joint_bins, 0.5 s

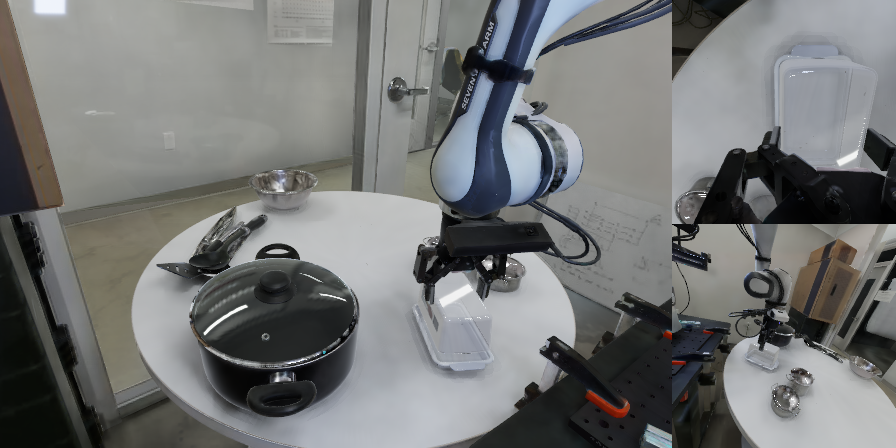R joints 22 23 -8 -152 23 174 21, 387 54 87, -2 -1 -100, 48 87 -2, 78. Camera 33 541 504, 74 -51 -44, -56 -83 2

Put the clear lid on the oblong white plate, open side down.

132 128 125 128 134 127 122 121
